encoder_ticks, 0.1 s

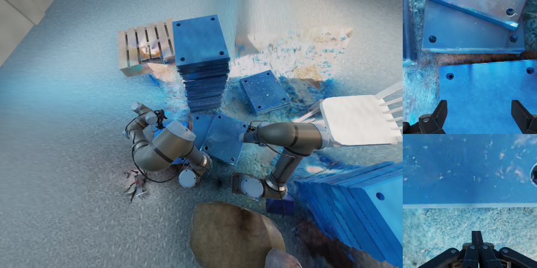R joints -88 -130 -128 -13 89 -72, 452 -334 141, 0 0 -100, 96 -29 0, 1. L joints -35 -105 -108 -70 78 141, 425 494 385, 3 -32 -95, -100 -10 0, 88. Camera 75 74 1317, 29 9 -95, 12 -99 -6
1043,574,588,1895,3063,1232,1,1653,851,820,1251,2938,3648,88

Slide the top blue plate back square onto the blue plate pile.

1043,574,588,1895,3063,1232,0,1657,849,828,1242,2937,3653,88
